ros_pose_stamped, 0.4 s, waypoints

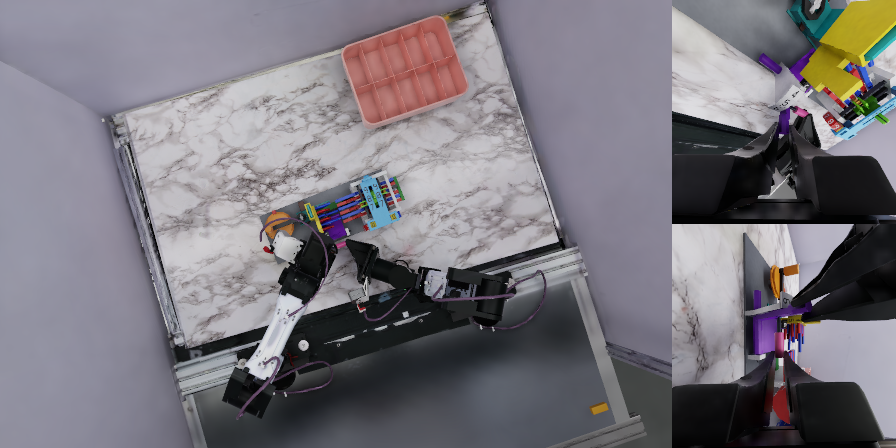R 230 14 79, 56 80 -22, 32 4 95, 12. L 222 78 117, 28 -16 -95, 69 -65 32, 14. Camera 228 49 1462, 5 -1 -100, -29 -96 0
right_pose: {position: {x: 0.2299, y: 0.0142, z: 0.0785}, orientation: {x: 0.322, y: 0.713, z: 0.612, w: 0.115}}
right_gripper: {position: 0.0122}
left_pose: {position: {x: 0.2218, y: 0.0782, z: 0.1168}, orientation: {x: 0.902, y: 0.399, z: 0.099, w: 0.132}}
left_gripper: {position: 0.0137}

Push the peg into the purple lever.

right_pose: {position: {x: 0.2294, y: 0.0208, z: 0.0786}, orientation: {x: 0.322, y: 0.714, z: 0.611, w: 0.115}}
right_gripper: {position: 0.0000}
left_pose: {position: {x: 0.2221, y: 0.0782, z: 0.1165}, orientation: {x: 0.902, y: 0.398, z: 0.099, w: 0.132}}
left_gripper: {position: 0.0000}
